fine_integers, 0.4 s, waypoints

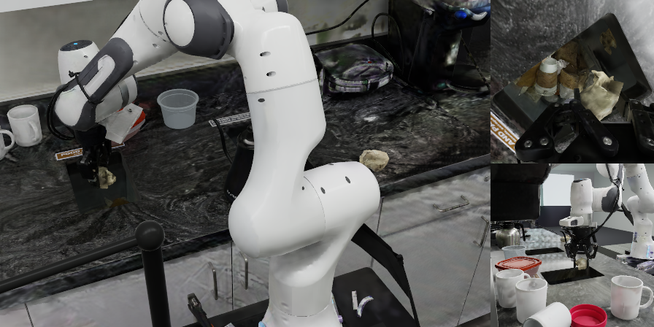R 556 257 36, -1 1 -100, -83 55 1, 51. Camera -609 353 864, 76 -31 -58, -38 -92 0
55606,25687,3584,14855,-27624,-164,5084

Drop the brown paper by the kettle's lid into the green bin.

55400,25547,3901,14868,-27633,-125,1069
